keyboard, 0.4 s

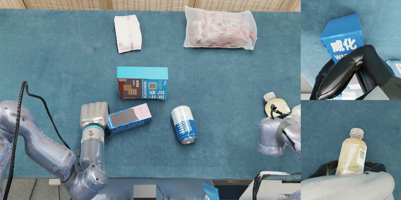R 456 810 371, -23 87 44, 88 0 47, 52, tips -5 88 124, -18 131 142, -25 76 98, -38 82 79, -53 78 68. L -115 822 338, 36 93 6, -15 -1 99, 45, tips 2 89 123, 18 128 141, 25 80 93, 39 85 77, 54 82 65. Camera 854, 2 89 46, 100 -2 0

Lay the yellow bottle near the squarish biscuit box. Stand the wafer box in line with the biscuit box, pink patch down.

R> a16 r16 w11 q3 x49 L> a16 r21 w4 k1 e4 j4 x45
